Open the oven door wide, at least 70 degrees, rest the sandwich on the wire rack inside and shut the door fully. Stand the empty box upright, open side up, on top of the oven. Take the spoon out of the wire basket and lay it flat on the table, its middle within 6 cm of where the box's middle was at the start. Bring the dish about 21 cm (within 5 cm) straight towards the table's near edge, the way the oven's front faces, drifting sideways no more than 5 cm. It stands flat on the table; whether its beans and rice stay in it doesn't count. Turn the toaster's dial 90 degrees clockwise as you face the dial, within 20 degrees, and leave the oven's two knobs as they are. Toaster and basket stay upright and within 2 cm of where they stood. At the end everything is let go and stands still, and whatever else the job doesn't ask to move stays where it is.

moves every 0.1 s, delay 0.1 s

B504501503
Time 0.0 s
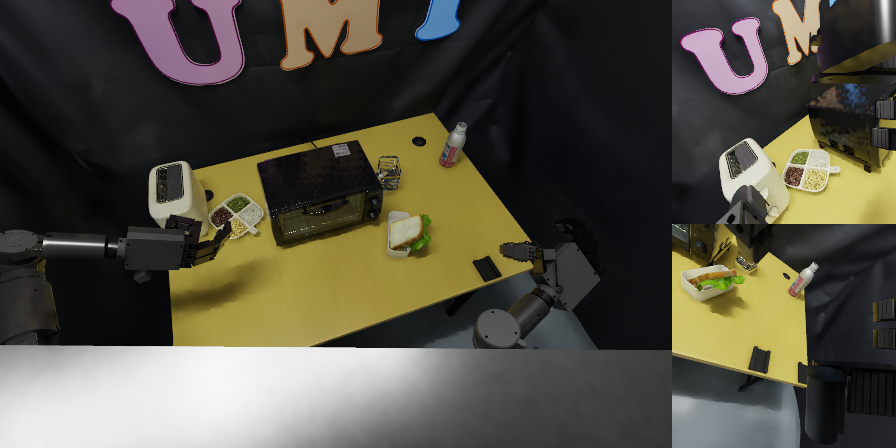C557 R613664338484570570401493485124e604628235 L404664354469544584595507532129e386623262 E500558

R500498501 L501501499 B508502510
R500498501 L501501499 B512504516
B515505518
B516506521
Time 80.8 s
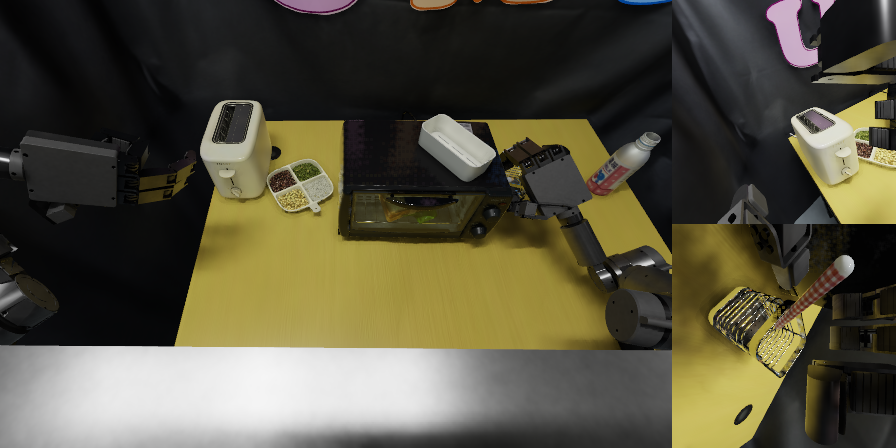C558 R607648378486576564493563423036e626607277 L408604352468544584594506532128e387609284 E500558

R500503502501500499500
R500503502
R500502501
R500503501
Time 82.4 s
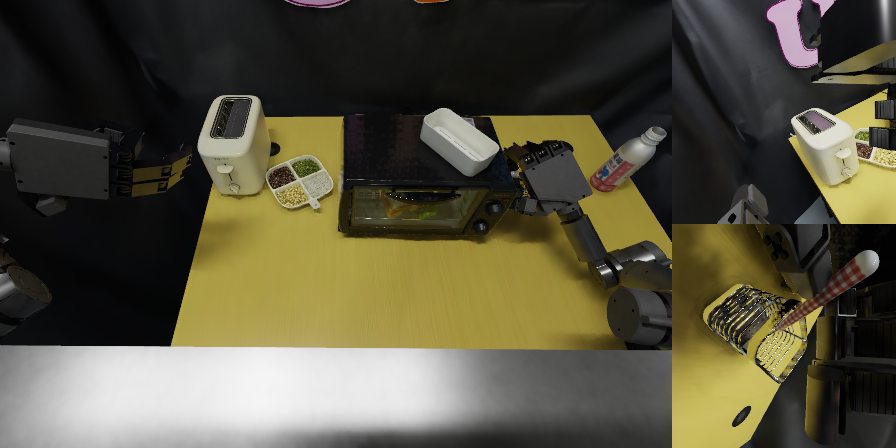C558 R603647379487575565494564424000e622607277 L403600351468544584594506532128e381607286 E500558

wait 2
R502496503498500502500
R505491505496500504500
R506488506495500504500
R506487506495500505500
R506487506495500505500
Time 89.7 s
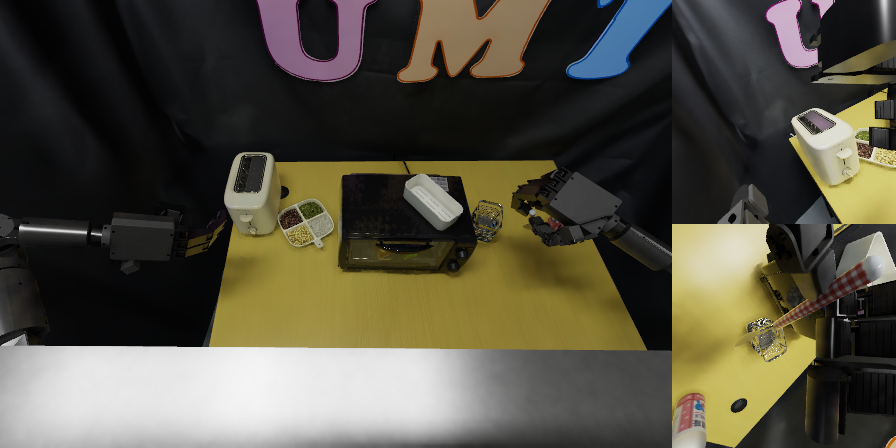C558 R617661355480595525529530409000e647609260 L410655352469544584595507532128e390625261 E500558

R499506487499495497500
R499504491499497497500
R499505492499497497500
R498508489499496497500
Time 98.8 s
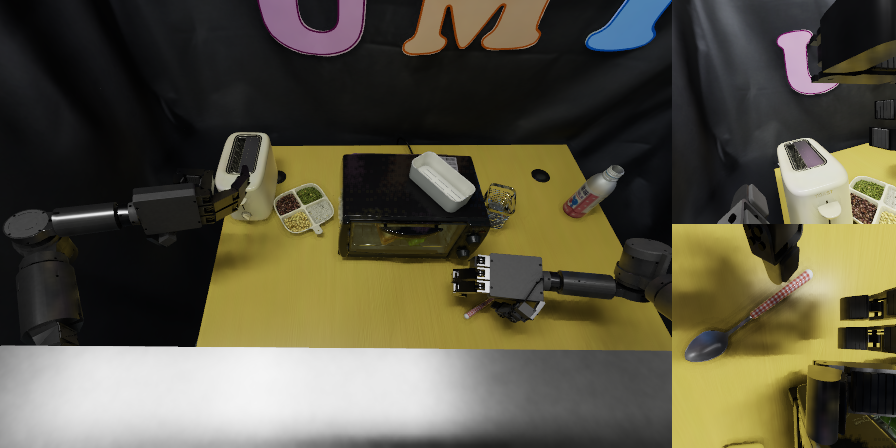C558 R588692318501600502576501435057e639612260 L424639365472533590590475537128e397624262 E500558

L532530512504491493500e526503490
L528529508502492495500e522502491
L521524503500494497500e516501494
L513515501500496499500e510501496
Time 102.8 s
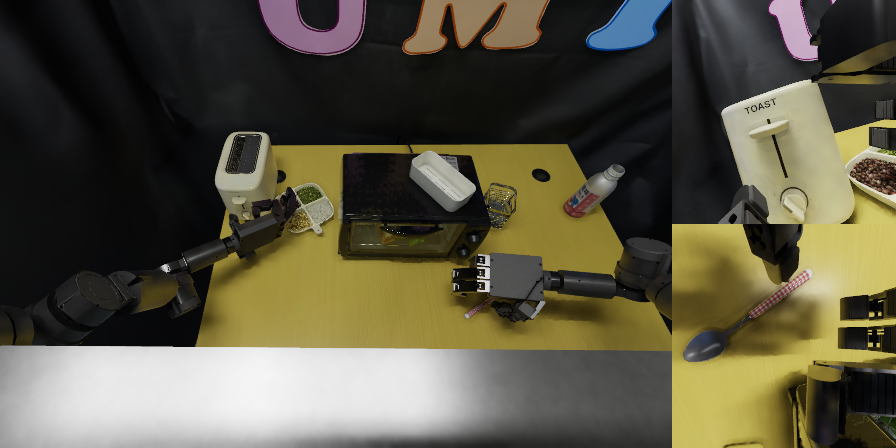C558 R588691318501600502576501435057e639612260 L441684380446515583581483556128e408611284 E500558

L500504500499501500500
L500503500
L500503500
L500503500
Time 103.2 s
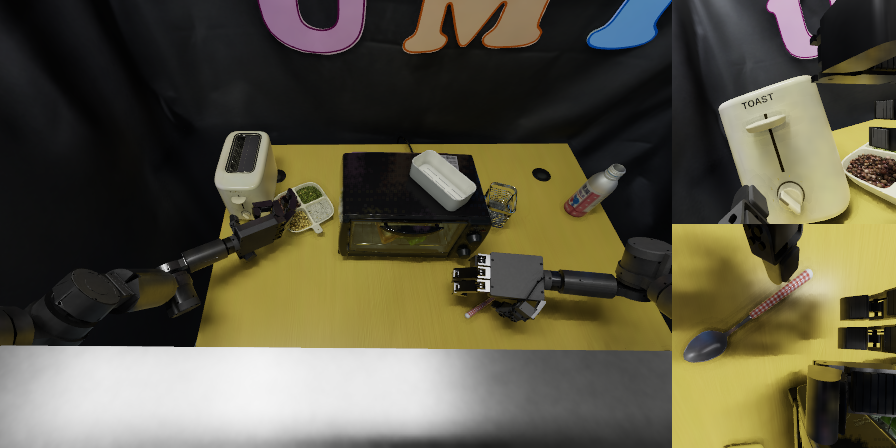C557 R587692320501600502576501435057e639613260 L440686381447516583581483555128e407612286 E500558

L500503500
L500504500
L500503500
hold
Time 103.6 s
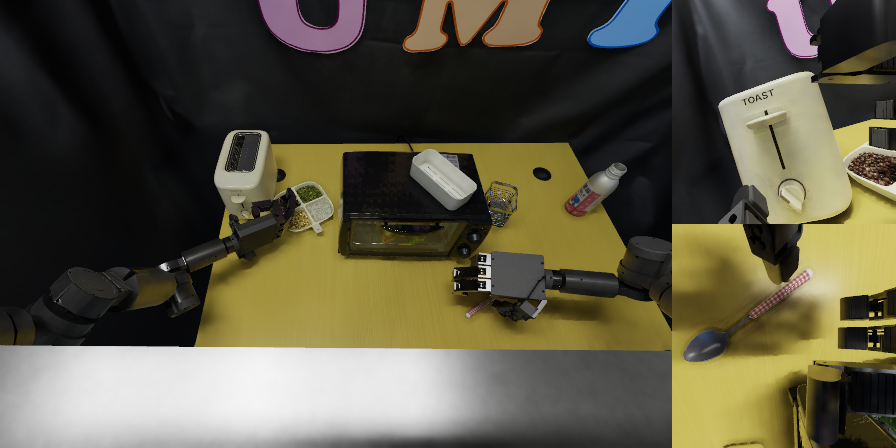C557 R587692320501600502576501435057e640613260 L440687382447516583581483555128e406612286 E500558

hold
hold
hold
hold
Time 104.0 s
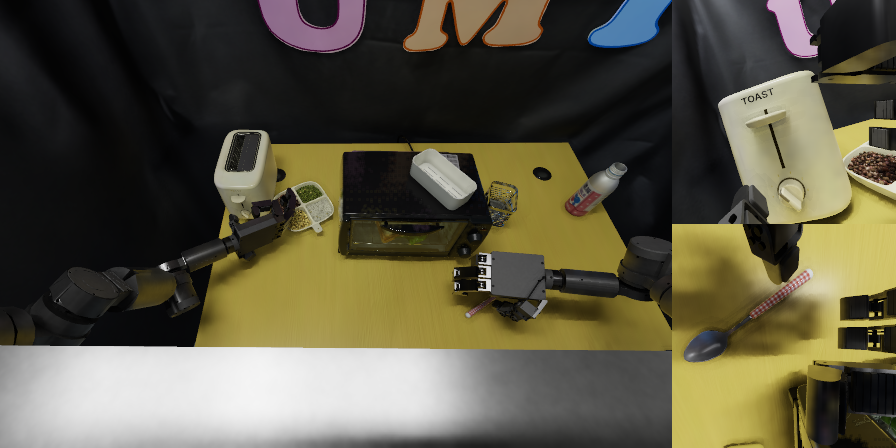C557 R587691320501600502576501435057e640613260 L440686382447516583581483555128e406612286 E500558

hold
L501505503
L502508506500499500500
R501502500 L501508504
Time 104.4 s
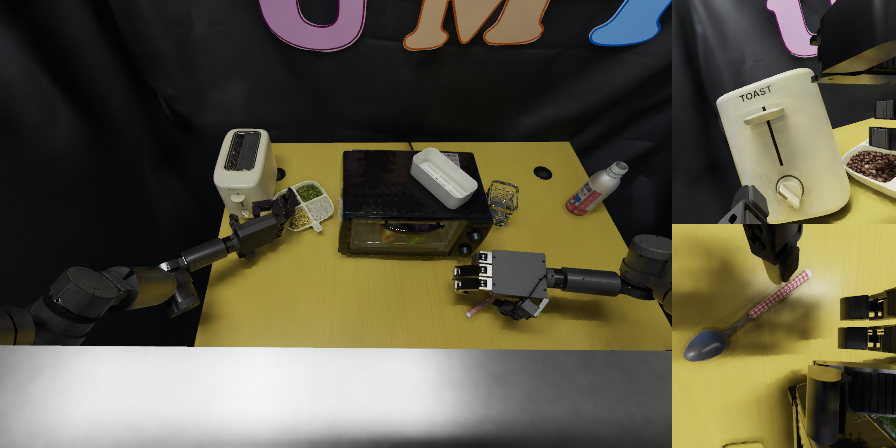C558 R590689317501600502575501434057e643612255 L444686381448516584582483555128e409611286 E500558

L502505505
R500497500 L502504507501499500500
L502504505
R499498499 L503502503
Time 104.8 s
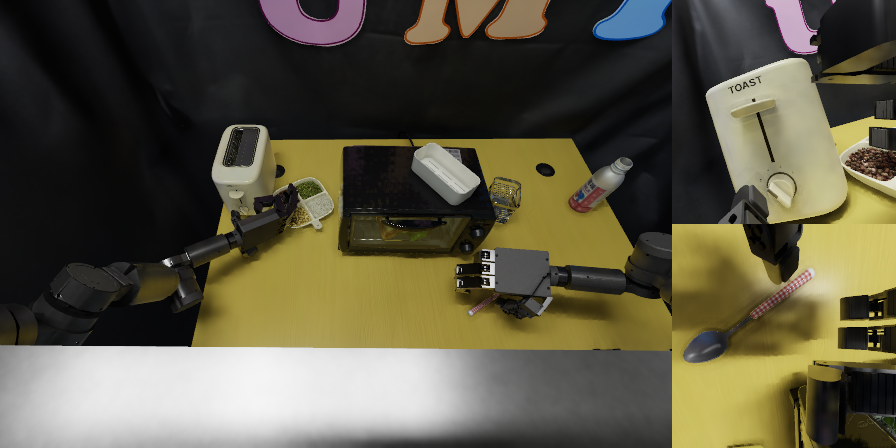C559 R587690314501600502575501434057e642614251 L441687380446516583581483556128e407613283 E500558

R499496500 L504499504
R500496500 L504499502
L503499501
L504498500
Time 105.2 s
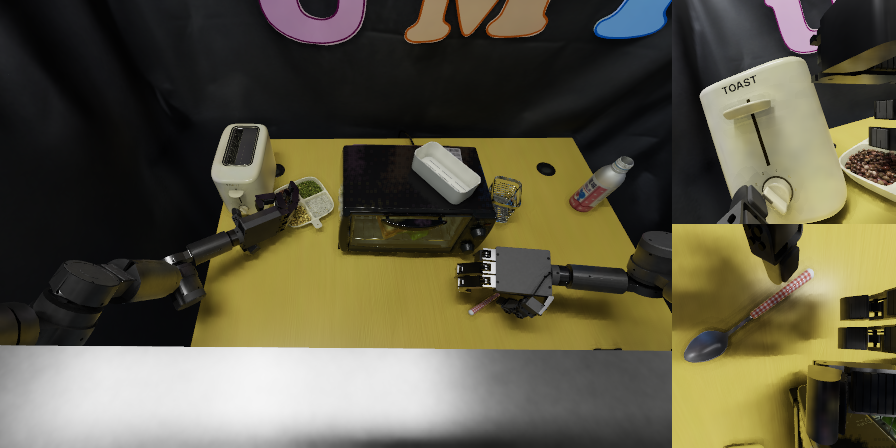C558 R589684316501600502575501434057e644610252 L444682384446515583581483556128e409608287 E500558

L504498500
L503498500
L503498500
L504497500
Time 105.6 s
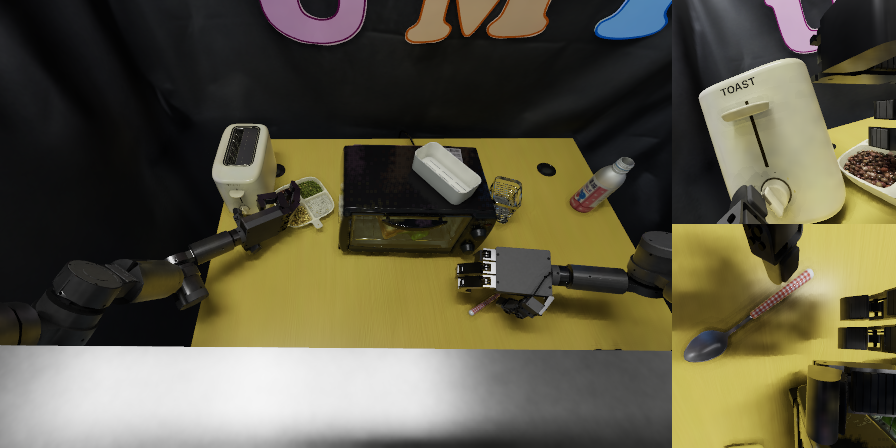C559 R587688314501600502575501434057e643614250 L443686381445515582581483557128e408612284 E500558

L503498500
L503498499
L503498499
L503498499
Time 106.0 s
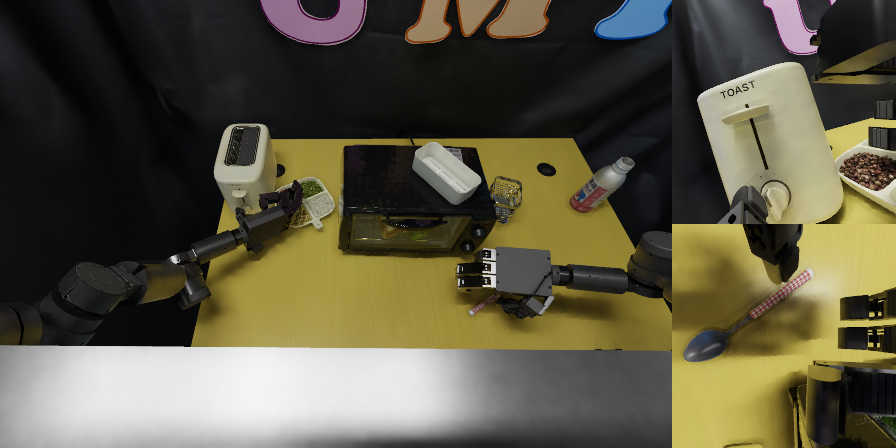C559 R587688314501600502575501434057e643614250 L445686381446516582581483556128e410613283 E500558

L503498499e510505490
L502498499e506503493
L502499499
L502499500
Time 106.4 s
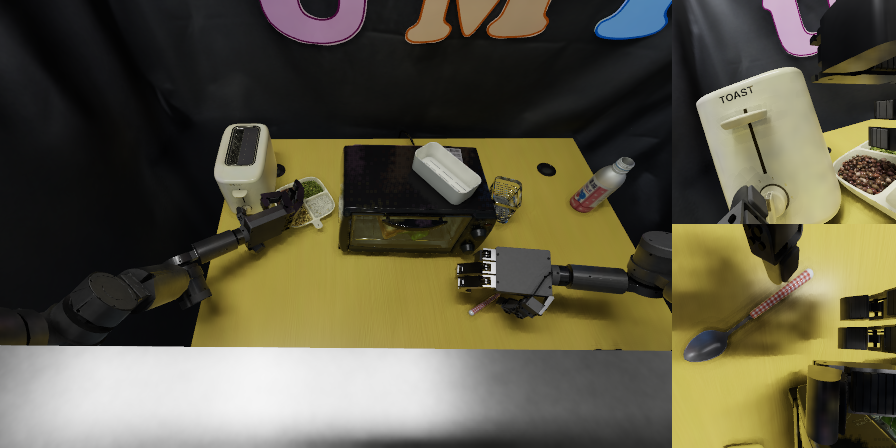C559 R587688314501600502575501434057e643614250 L446685381446515583581483556128e413614280 E500558

L502499500
L502499499
L502499499
L502500499
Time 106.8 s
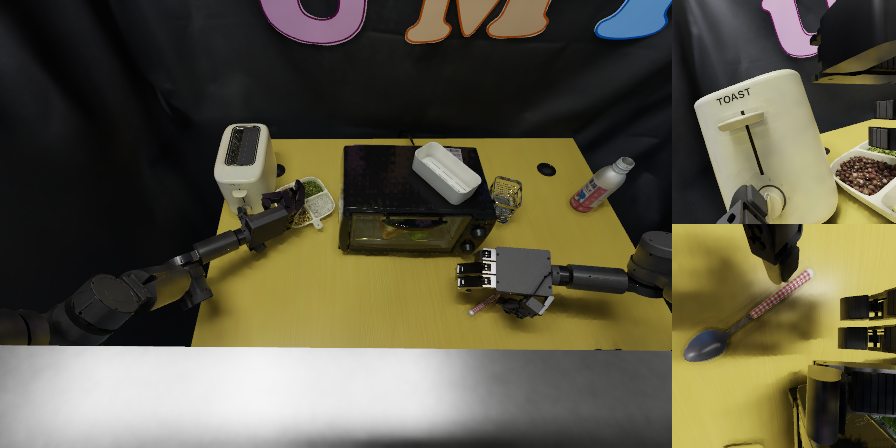C559 R587688314501600502575501434057e643614250 L447685380446515583581483556128e414615279 E500558

L502500500
L502500500
L502500500
L502500500
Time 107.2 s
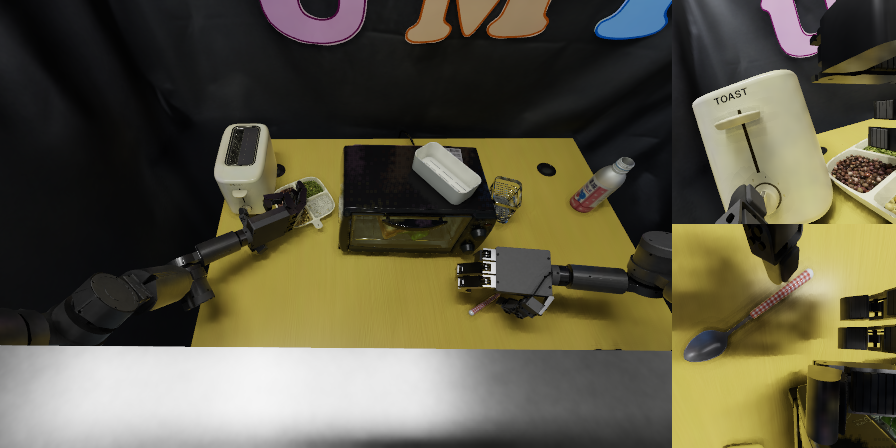C559 R587688314501600502575501434057e643614250 L448685380446515583581483556128e414614280 E500558

hold
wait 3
L501499500
L502499501
L502499501
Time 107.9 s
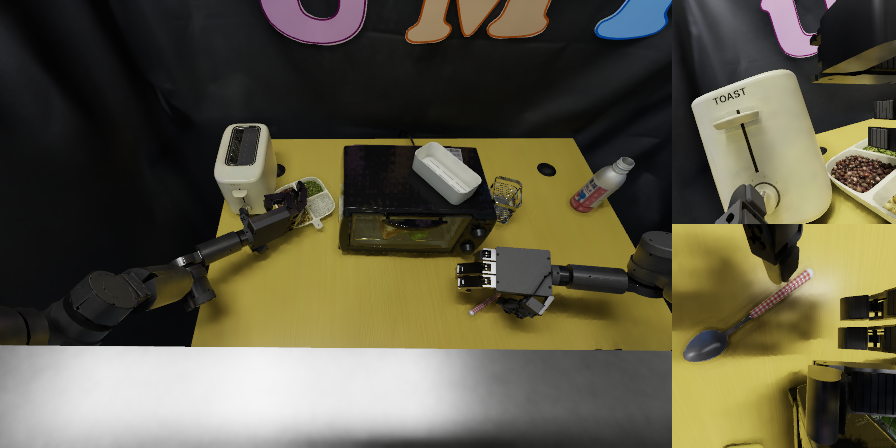C559 R587688314501600502575501434057e643614250 L448685380446515583581483556128e413614281 E500558

L502499501
hold
L501500501
hold
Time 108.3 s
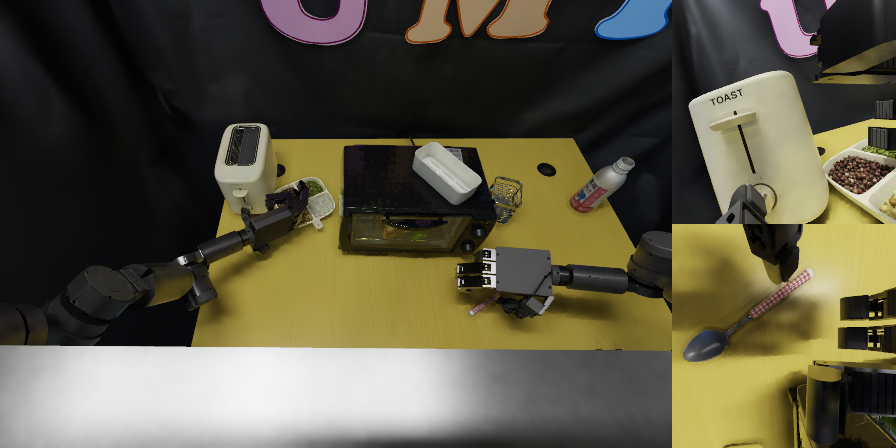C559 R587688314501600502575501434057e643614250 L449685380446515583581483556128e412613282 E500558

hold
hold
Le504501497
Le504501497
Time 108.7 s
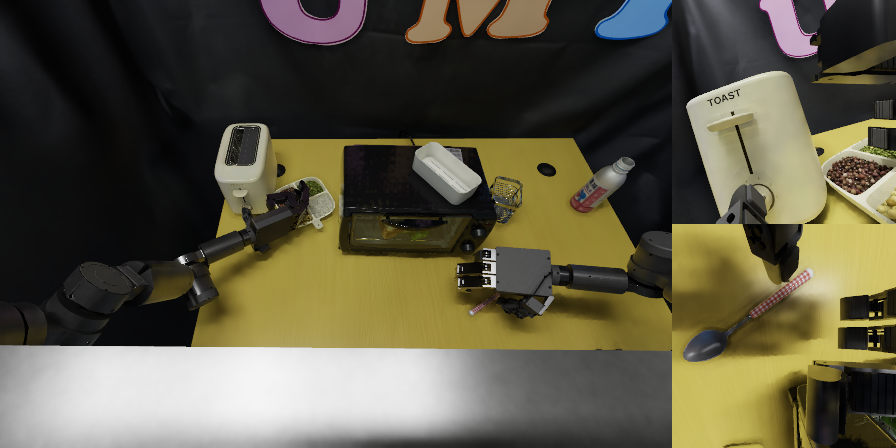C559 R587688314501600502575501434057e643614250 L449685381446515583581483556128e412612283 E500558

hold
hold
hold
hold
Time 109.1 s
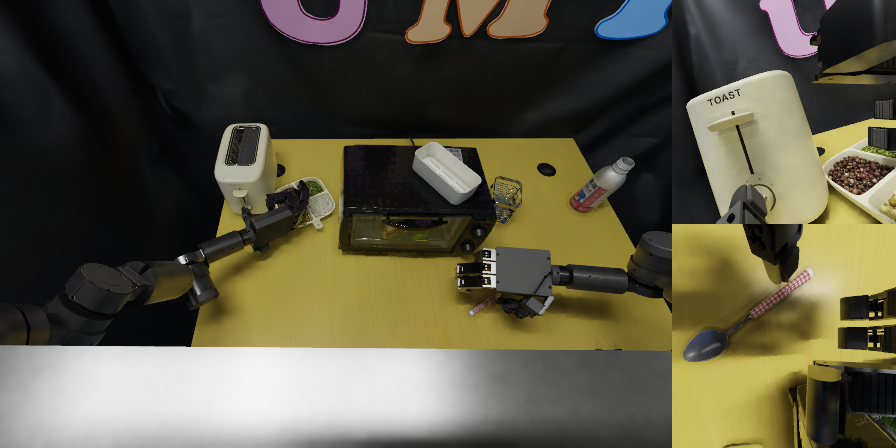C559 R587688314501600502575501434057e643614250 L449685381446515583581483556128e413613282 E500558

L499499496e517508483
L498498492e524513475
L499499490
L498500490
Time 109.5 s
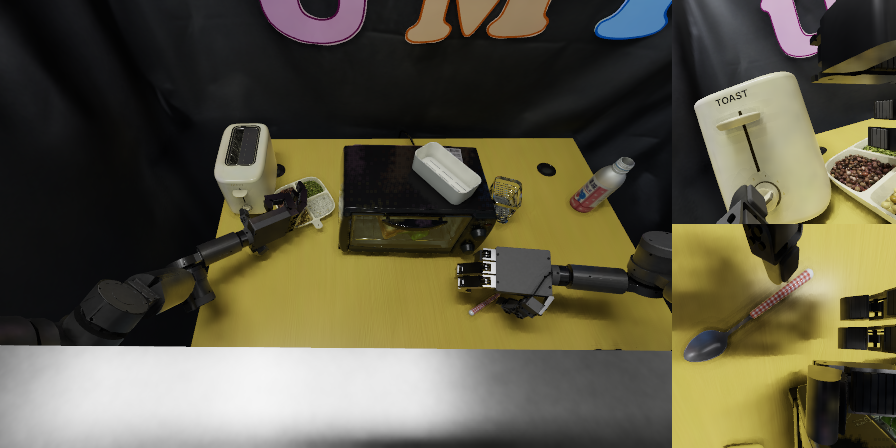C559 R587688314501600502575501434057e643614250 L448685379446515583581483556128e418616277 E500558

L498500493
L497501494
L496501493
L496501493
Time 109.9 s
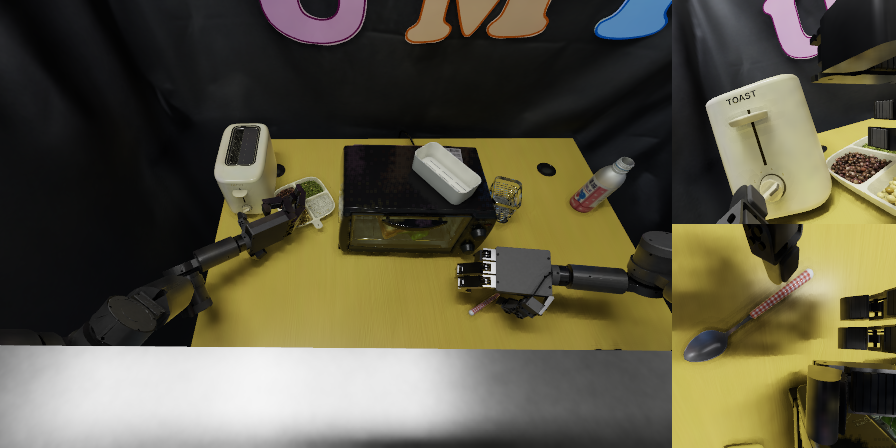C559 R587688314501600502575501434057e643614250 L447685376445515582581483557128e421618272 E500558

L497501493
L497501493
L497500494
L497500495
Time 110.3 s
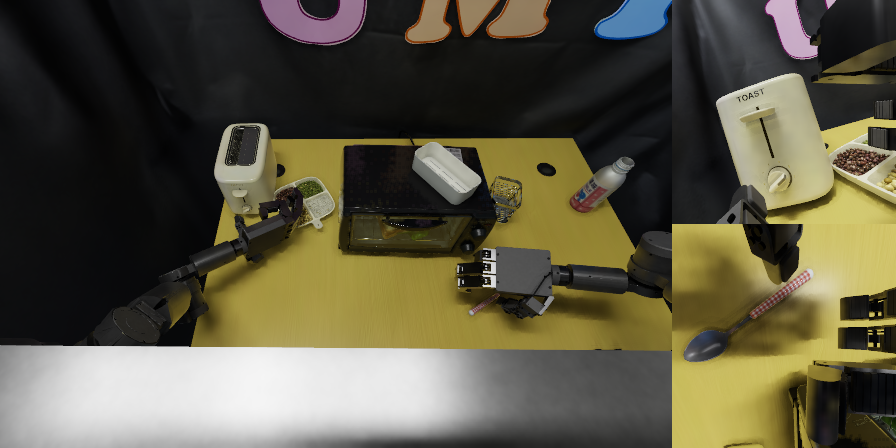C559 R587688314501600502575501434057e643614250 L445685373445515582581483557128e422619269 E500558

L498500495
L498499496
L498499496
L498499496
